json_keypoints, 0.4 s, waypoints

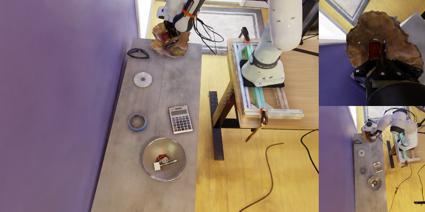R 454 -271 63, 2 -16 -99, -62 77 -14, 13. Camera 502 736 1058, 1 -46 -89, -100 -3 1
{"arm": {"points": [451.7, -251.6, 181.3, 464.0, -283.5, 65.1, 443.6, -258.1, 60.6]}}

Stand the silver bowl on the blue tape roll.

{"arm": {"points": [453.2, -252.2, 180.6, 469.2, -285.4, 64.5, 442.6, -253.4, 59.3]}}
